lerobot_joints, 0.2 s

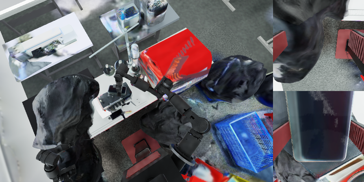R joints -23 77 77 -56 37 108 -18, 579 -116 251, 5 6 -100, 80 -60 0, 80. L joints 51 71 -95 -113 -48 143 -50, 371 476 258, -1 3 -100, 2 -100 -3, 86. Camera 231 -78 1467, 21 -13 -97, -51 -86 0
{"right_j1.pos": -23.0, "right_j2.pos": 77.1, "right_j3.pos": 76.6, "right_j4.pos": -55.9, "right_j5.pos": 37.3, "right_j6.pos": 108.1, "right_j7.pos": -17.6, "right_grip.pos": 93, "left_j1.pos": 50.8, "left_j2.pos": 70.7, "left_j3.pos": -94.6, "left_j4.pos": -112.9, "left_j5.pos": -47.6, "left_j6.pos": 142.7, "left_j7.pos": -50.0, "left_grip.pos": 100}

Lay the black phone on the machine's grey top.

{"right_j1.pos": -23.0, "right_j2.pos": 77.1, "right_j3.pos": 76.6, "right_j4.pos": -55.9, "right_j5.pos": 37.3, "right_j6.pos": 108.1, "right_j7.pos": -17.6, "right_grip.pos": 100, "left_j1.pos": 50.7, "left_j2.pos": 70.9, "left_j3.pos": -94.3, "left_j4.pos": -112.9, "left_j5.pos": -47.4, "left_j6.pos": 142.6, "left_j7.pos": -50.2, "left_grip.pos": 100}
